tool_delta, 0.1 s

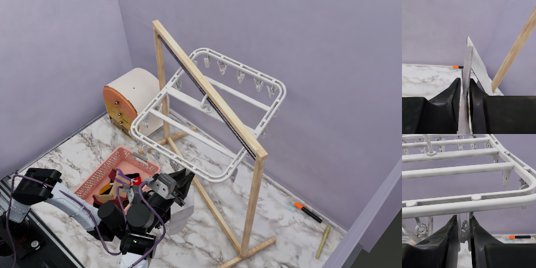R -27 932 656, 61 -35 71, 77 6 -63, 13. L -70 1107 659, 84 -32 45, 33 -35 -87, 12. Camera 1371, 0 76 65, 100 0 0

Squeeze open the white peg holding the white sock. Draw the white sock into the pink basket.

R500500500500500500492 L522474471498488493488
